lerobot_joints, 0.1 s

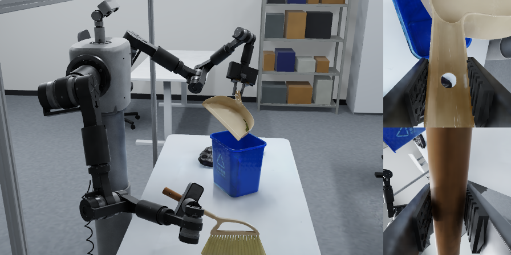R joints -79 70 125 -78 74 141 17, 394 -421 217, -23 89 -40, -42 -46 -78, 24. L joints -146 -81 115 -81 -69 119 21, 573 278 421, -20 -47 -86, -91 -24 34, 29. Camera 563 -1774 991, -10 93 -34, 99 10 0
{"right_j1.pos": -78.6, "right_j2.pos": 69.6, "right_j3.pos": 125.0, "right_j4.pos": -77.9, "right_j5.pos": 73.8, "right_j6.pos": 140.5, "right_j7.pos": 16.8, "right_grip.pos": 30, "left_j1.pos": -146.1, "left_j2.pos": -80.8, "left_j3.pos": 114.8, "left_j4.pos": -81.4, "left_j5.pos": -69.0, "left_j6.pos": 119.5, "left_j7.pos": 20.6, "left_grip.pos": 36}

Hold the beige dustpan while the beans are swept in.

{"right_j1.pos": -78.6, "right_j2.pos": 69.6, "right_j3.pos": 125.0, "right_j4.pos": -77.9, "right_j5.pos": 73.8, "right_j6.pos": 140.5, "right_j7.pos": 16.8, "right_grip.pos": 0, "left_j1.pos": -148.1, "left_j2.pos": -77.5, "left_j3.pos": 114.2, "left_j4.pos": -78.1, "left_j5.pos": -67.1, "left_j6.pos": 124.0, "left_j7.pos": 25.5, "left_grip.pos": 23}
